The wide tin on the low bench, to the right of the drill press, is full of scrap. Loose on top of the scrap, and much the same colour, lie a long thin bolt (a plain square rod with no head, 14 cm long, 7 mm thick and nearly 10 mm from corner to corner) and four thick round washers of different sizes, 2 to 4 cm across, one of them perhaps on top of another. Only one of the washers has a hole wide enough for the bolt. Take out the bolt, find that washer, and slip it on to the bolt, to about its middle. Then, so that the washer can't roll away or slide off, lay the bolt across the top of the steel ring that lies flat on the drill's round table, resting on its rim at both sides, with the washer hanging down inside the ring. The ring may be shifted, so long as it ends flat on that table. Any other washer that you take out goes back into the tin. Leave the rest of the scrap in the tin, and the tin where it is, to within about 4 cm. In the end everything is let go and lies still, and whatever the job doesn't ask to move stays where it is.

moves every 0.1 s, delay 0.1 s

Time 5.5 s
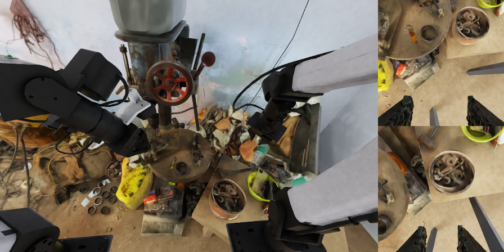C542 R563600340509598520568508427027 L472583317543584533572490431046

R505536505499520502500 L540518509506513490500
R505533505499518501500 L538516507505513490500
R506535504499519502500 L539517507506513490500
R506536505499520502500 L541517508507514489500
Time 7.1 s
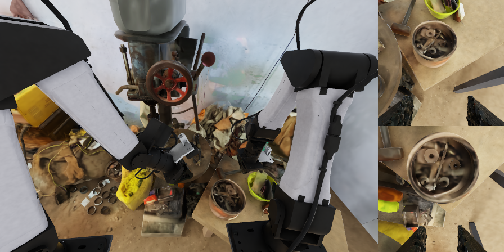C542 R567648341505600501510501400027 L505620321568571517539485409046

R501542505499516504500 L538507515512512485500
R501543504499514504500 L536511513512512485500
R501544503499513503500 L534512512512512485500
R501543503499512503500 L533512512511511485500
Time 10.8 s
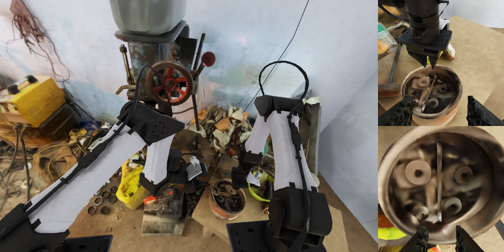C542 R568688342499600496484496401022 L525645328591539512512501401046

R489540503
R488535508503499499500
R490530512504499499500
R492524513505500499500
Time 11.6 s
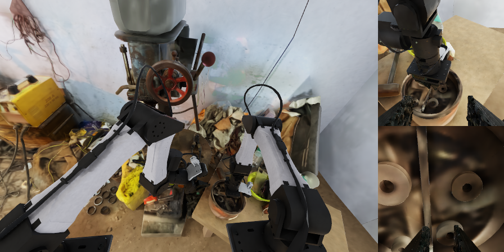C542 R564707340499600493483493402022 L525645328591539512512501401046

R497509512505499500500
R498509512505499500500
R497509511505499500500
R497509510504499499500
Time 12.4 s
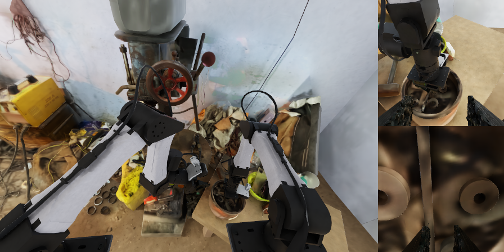C542 R564712340499600494483494402021 L525645328591539512512501401046

R497500509504499500500
R498500509504499499500
R498500509504499499500
R498500508503499499500
R498500506
R500500504
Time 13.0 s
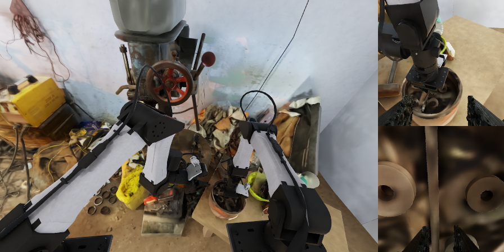C542 R563712342499600496484496401022 L525645328591539512512501401046

R501500503
R501500502
hold
hold
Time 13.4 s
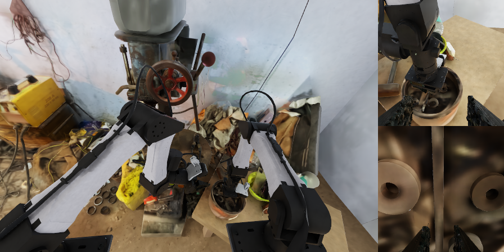C542 R563712343500600497484497401021 L525646328591539512513501401046

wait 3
R501504499
R501508499
R500509498
R500508496
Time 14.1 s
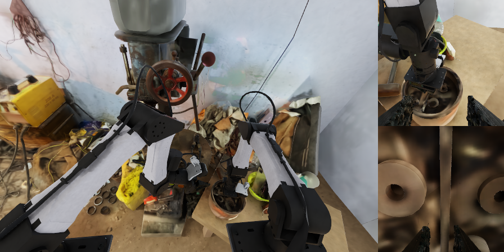C542 R563714344500600498484498401021 L525646328591539512513501401046

R500505495499500500478
R500503497499500500478
R500501497499500500493
R500501498500500500494
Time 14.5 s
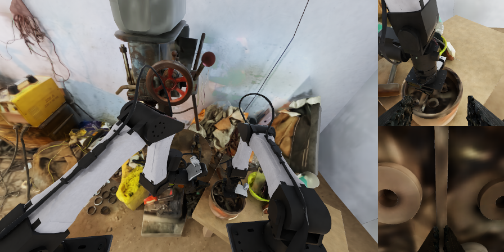C542 R563714343500600498484498401006 L525646328591539512513501401046

R500501498500500500494
R500501498
R502494510502500500494
R503487523505500500494
R502478520505500500494
R501468518505500500494
R500454518505499500494
R500445519505498500494
R497434520506496500494
R493425517507494500494
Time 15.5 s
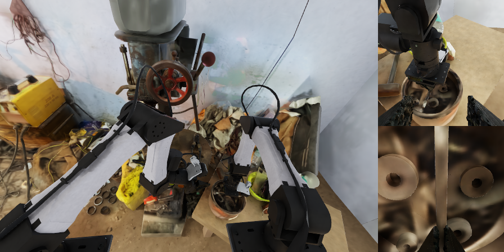C542 R563702342500600497484497401006 L525646328591539512513501401046

R482421510506491500494
R474423505506488500494
R468428500505487500494
R467431493503487500494
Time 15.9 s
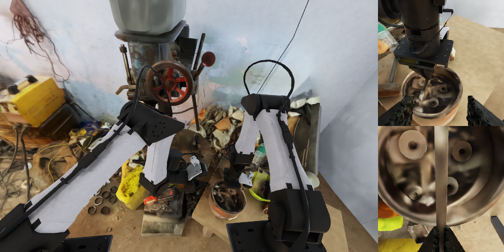C542 R555679340500600500494500400006 L525646328591539512513501401046

R468432489501488500494
R469432484499490500494
R466435479497492500494
R463438476496493500494
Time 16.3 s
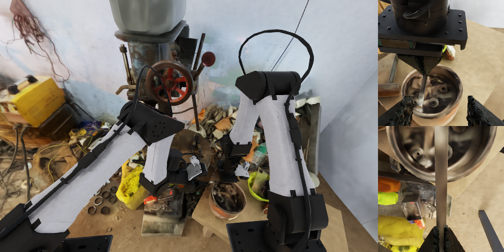C542 R544659338500600502508502400006 L525646328591539512513501401046

R467450476495496499494
R473461476494498499494
R487477480493501498494
R498486483494502498494
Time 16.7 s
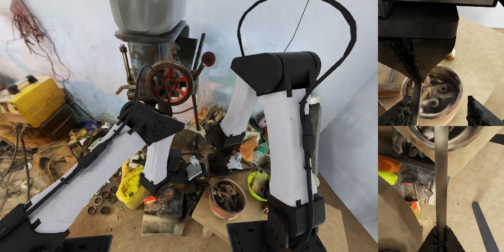C542 R532648335499600502515502401006 L525646328591539512513501401046

R503490488495503498494
R503490493497502499494
R502490496
R502490497
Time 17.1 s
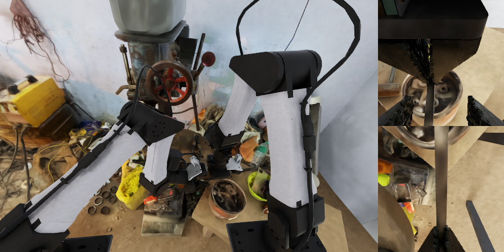C542 R533647332501600497513497401006 L525646328591539512513501401046

R501491499
R501494499
R501498497
R501500497
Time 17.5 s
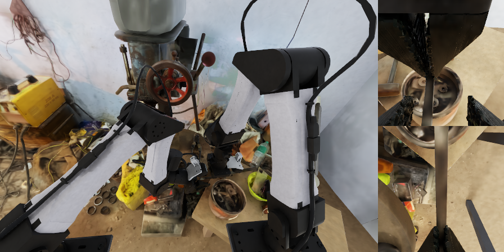C542 R533645332501600497513497401006 L525646328591539512513501401046

R501501498
hold
hold
hold
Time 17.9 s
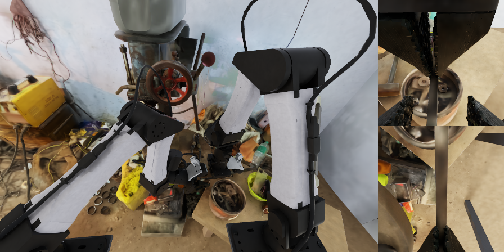C542 R533645331501600497512497401007 L525646328591539512513501401046

hold
hold
L500500503500500500460
L500500505500500500460
L500500505500500500475
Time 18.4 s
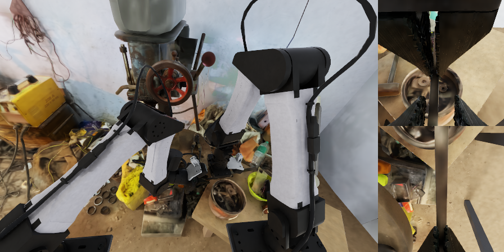C542 R533645330501600496512496401007 L525646329591540512513501401007

R499500504 L500500503500500500494
R499500504 L500500503500500500494
R499500504 L500500503500500500495
R499500503502500501540 L500500503
R499500503502500501540 L500499503
R498500503501500501535 L500499503
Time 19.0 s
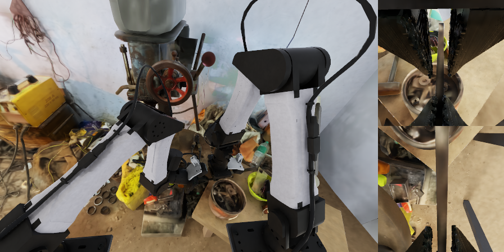C542 R533645331501600497512497401044 L525646329591540512513500401007

R499500502501500500509 L500497503
R499500501500500500505 L500496503
L501496502
L501496501
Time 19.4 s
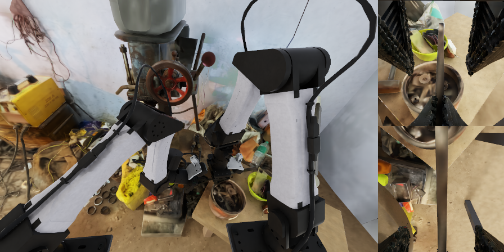C542 R533645331501600497512497401053 L525647329590541512514499401007

L502497500
R510500504500499500500 L494493501501503498495
R520500508500497500500 L487490502501506496495
R533500512500495500500 L482488502501508496495
R540500514500493500500 L481487499500510495495
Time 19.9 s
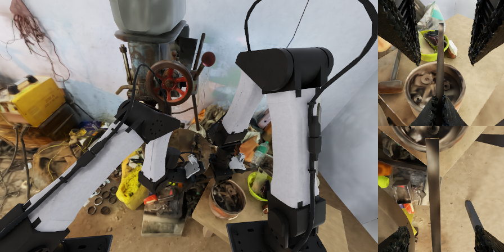C542 R538645333501600497511497401053 L521646332591539512513500401007

R539500515500491500500 L484486494500512496495
R539501515500488500500 L486484491500513495495
R539503514499487500500 L486482492500513495495
R540505510498487500500 L486481492499512495495
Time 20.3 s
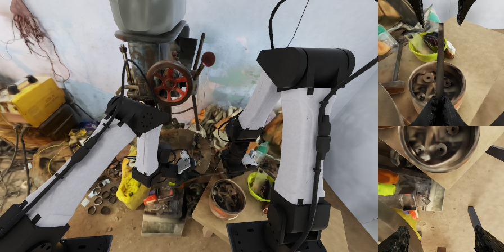C542 R552644339500600501514501401053 L515644334593536506506501400007

R538515507496485500500 L485482492499512495495
R534526502494482500500 L485482491499512495495
R530531500493481500500 L485484490498513495495
R521538500495480500500 L485484490498513495495
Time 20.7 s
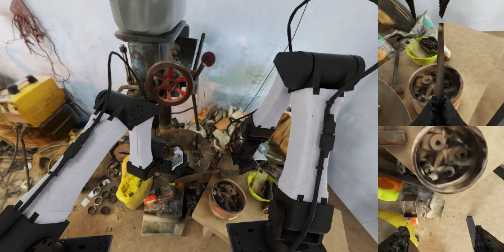C542 R564649343500600500524500403053 L510641335595532500499501400007

R515543503497480500500 L485483492498513495495
R510547505498480500500 L485481493498512495495
R508549506499480500500 L486481494498512495495
R507548508500481500500 L486482492497512494495
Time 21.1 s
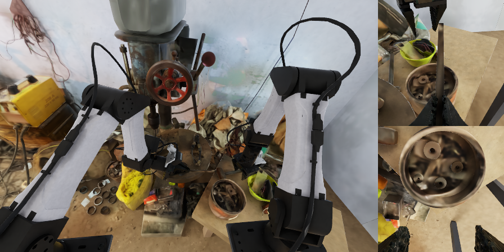C542 R568661344500600497539497408053 L504639336595530493492502400007

R506548508501482500500 L487483491497511494495
R505550507501482500500 L491485488496509495495
R505551506501482500500 L496486486495507496495
R506550505500482500500 L501486488495506496495
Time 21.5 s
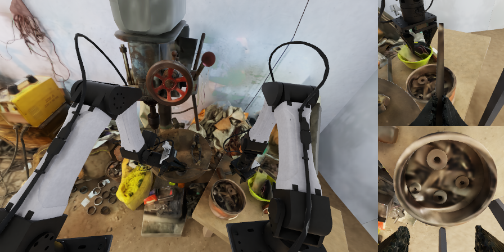C542 R569675347500600498553498415053 L500638336595529487485504401007

R505548503500483500500 L502486491496504496495
R505544502500484500500 L503485493496503496495
R504539499499486500500 L503485494496503496495
R503534497499488500500 L502488494496503497495
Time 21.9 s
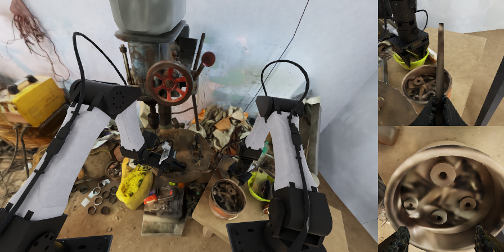C542 R570688349500600499564499423053 L501637336595527485484503401007

R503528495499490500500 L501493494497502498495
R502525494499491500500 L501498495497501499495
R502523493498492500500 L500500497
R502521492498493500500 L500501498
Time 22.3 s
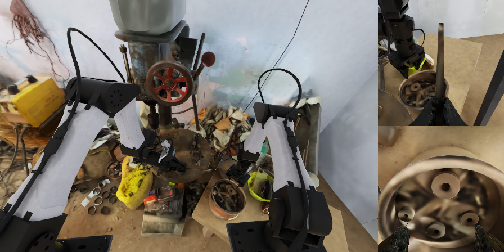C542 R571693351501600499570499428053 L501634335595525483482501402007

R502520491498494500500 L500502498
R502520490498495500500 L500502499
R501520490498495500500 L499502499
R501519490498496500500
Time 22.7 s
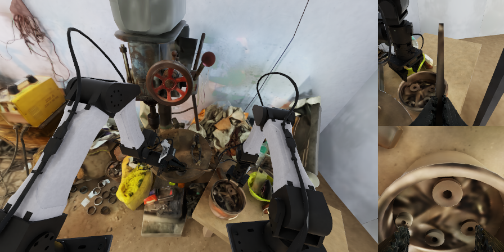C542 R571696351501600500572499431053 L501634335595525483482501402007

R501516490498496500500
R501513490498497500500
R501512489498498500500
R501511489498498500500
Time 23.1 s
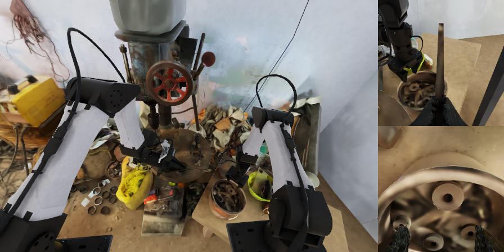C542 R571697352501600500574499432053 L501634334595525483482500402007

R501511488498498500500
R501511489498498500500
R500510490
R500506494
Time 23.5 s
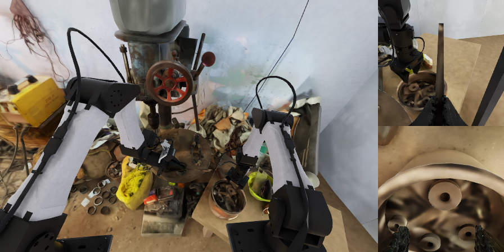C542 R571700349500600498574499433053 L501634334595525483482500402007

R501502499
R501500503
R501499502
hold
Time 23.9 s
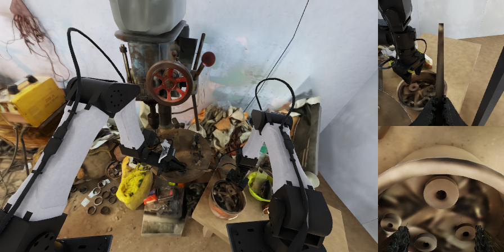C542 R571700349500600498575499434053 L501634334595525483482500402007

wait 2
R501508499
R501516500
R501516500
R500517497
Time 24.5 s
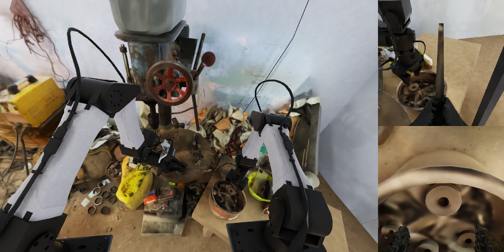C542 R571704350501600499575499434053 L501634334595525483482500402007

R500515497
R501515499
R501513498
R500511496
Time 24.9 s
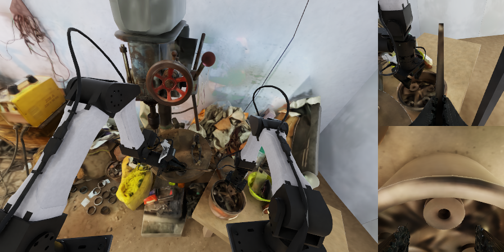C542 R571708350501600499575499434053 L501634334595525483482500402007

R500510496
R500510496
R500511496
R500509496
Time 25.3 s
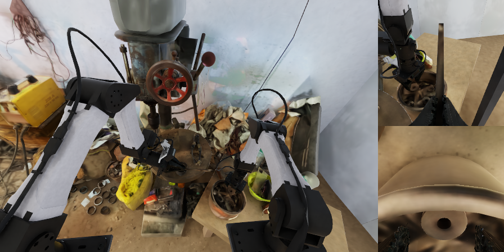C542 R571711350501600500575499434053 L501634334595525483482500402007

R500506495
R500503495
R500502495
R500502496
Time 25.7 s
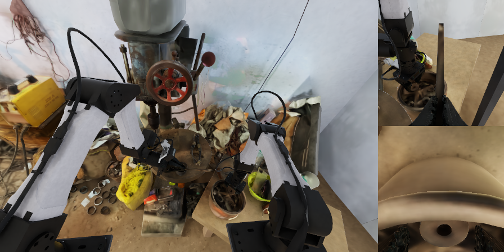C542 R572712350501600500575500434053 L501634334595525483482500402007

R500502496
R500501495
R499501494
R499501494
R499500495
R499500495
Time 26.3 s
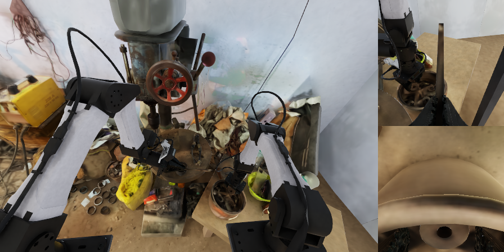C542 R572712350501600500575499434053 L501635334595525483482500402007

R499500496
R499500497
hold
hold
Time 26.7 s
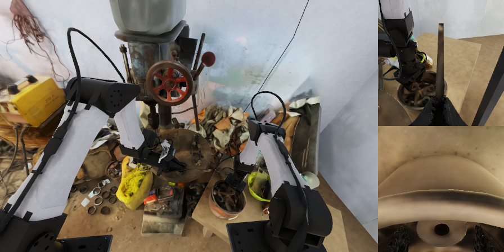C542 R571712349501600499575499434053 L501635334595525483482500402007

hold
R500504499
R500508499
R500509500
R500508502
R501503505501500500460
R501501507501500500460
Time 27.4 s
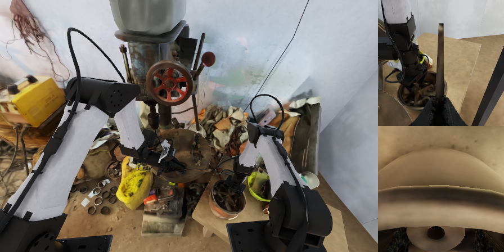C542 R571715348500600497575498434038 L501635334595525483482500402007

R501500506501500500463
R501500504501500500463
R501500505501500500463
R503493517504500500490
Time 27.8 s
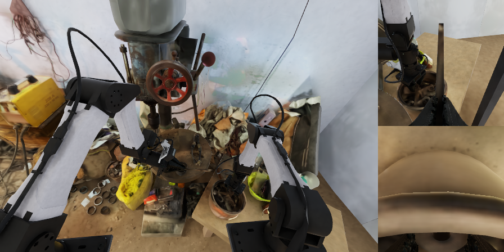C542 R571715348500600497575498434038 L501635334595525483482500402007

R506485529506500499490
R503475524506499500490
R500465519506499502490
R497452516507497504490
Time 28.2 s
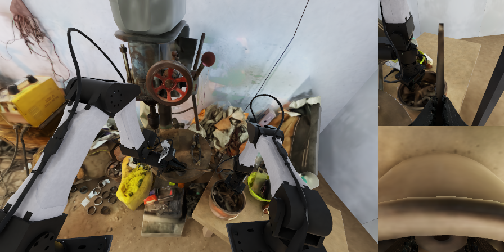C542 R571713347500600496575497434038 L501635334595525483482500402007

R496444521510496506490
R495443525513493510490
R494443529516491514490
R493445528516488519490
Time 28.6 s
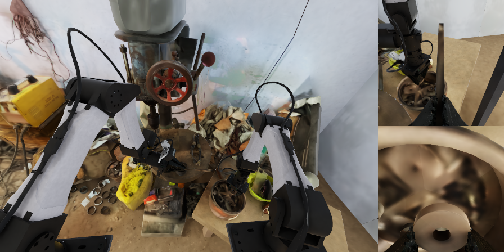C542 R569699342494600495578502437038 L501635334595525483482500402007

R491447525516486522490
R489448522516485524490
R485447515515483525490
R482446509513483526490
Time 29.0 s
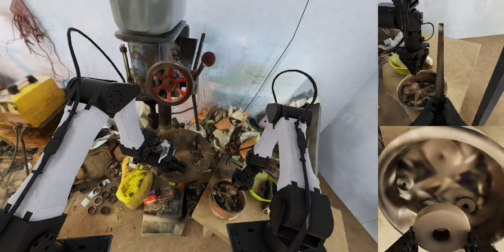C542 R569687344476597503582522447038 L501635334595525483482500402007

R481445506512482526490
R479446503511482527490
R478446499510483528490
R476447496509483529490
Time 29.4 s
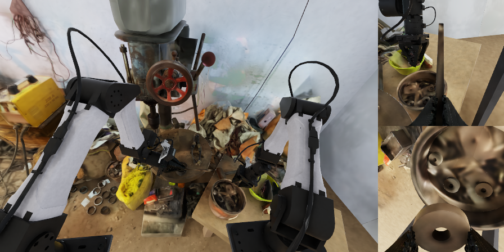C542 R565676342455589504582543462038 L501635334595525483482500402007

R475446496509484530490
R476445498510485530490
R476444499510486530490
R475444497510486530490
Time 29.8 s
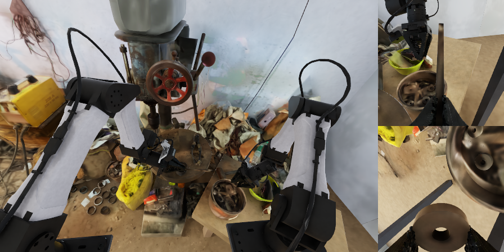C542 R560667337435576499574563476038 L501635334595525483482500402007

R474444496509487531490
R473444494508488531490
R472446492507488532490
R471448489505489532490
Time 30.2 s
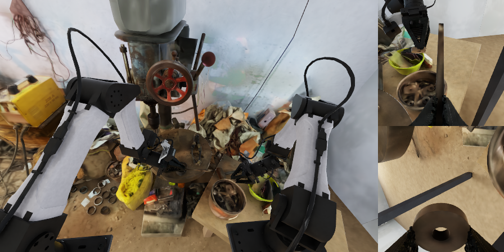C542 R556656337421562494562578495038 L501635334595525483482500402007

R470450486503489533490
R470448485502490532490
R471446487502490532490
R468446489502491530490
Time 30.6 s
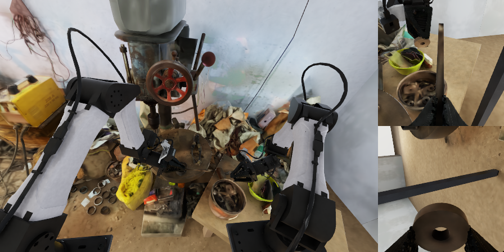C542 R551647333411542484541591509038 L501635334595525483482500402007

R466448491501492528490
R466454493499496522490
R469460496497500517490
R473467499496503513490
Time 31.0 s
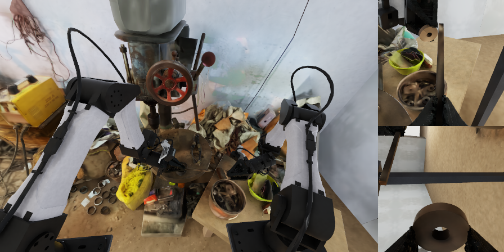C542 R543639330407527475523596518038 L501635334595525483482500402007

R478471501495504510490
R482473504496505508490
R484475506496505507490
R484475505496505506490
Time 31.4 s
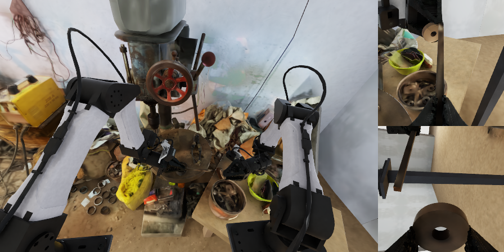C542 R539637328406522474518597518038 L501635334595525483482500402007

R485476506496505505490
R485476507496505505490
R486476509497505504490
R489477510498505503490
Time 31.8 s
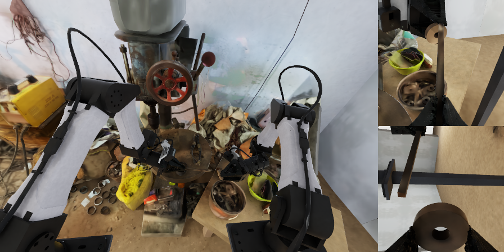C542 R536636327406520473516597515038 L501635334595525483482500402007

R491477510499505503490
R494478512499505503490
R496479513500505502490
R496479512500505502490
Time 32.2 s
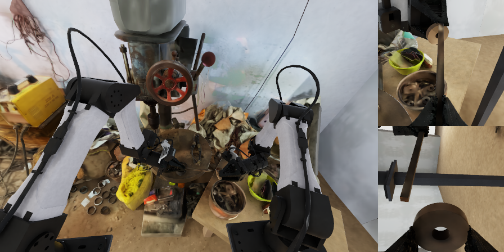C542 R535635327406519473516598515038 L501635334595525483482500402007

R495479511499505502490
R496482511499504502490
R497487507498503502490
R498493502497502502490
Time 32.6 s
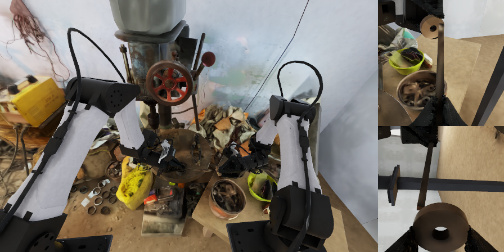C542 R534631330404518477515598515038 L501635334595525483482500402007

R500497500
hold
hold
hold
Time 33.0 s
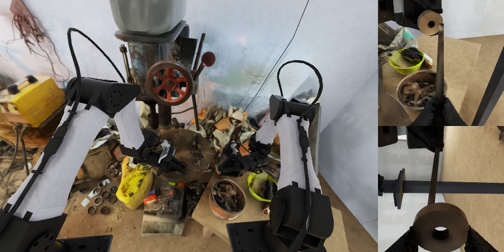C542 R533630330404516477514598513038 L501635334595525483482500402007

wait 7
R498501498
R495500496499498500490
R493500495
R491499494498498501490
R490499493498498501490
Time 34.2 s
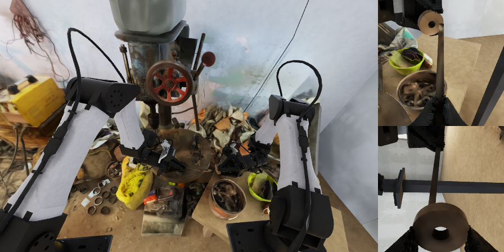C542 R532630329404516476513598513038 L501635334595525483482500402007

R492499495
R494499496
R496500498
R497500499
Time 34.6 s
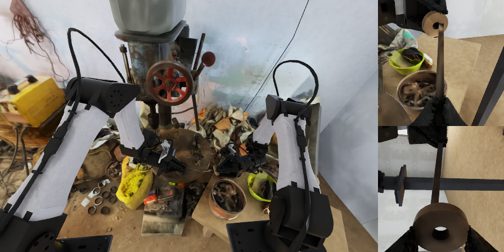C542 R531629328405516474513598512038 L501635334595525483482500402007

R497500499
R497500499
R498500500
hold
hold
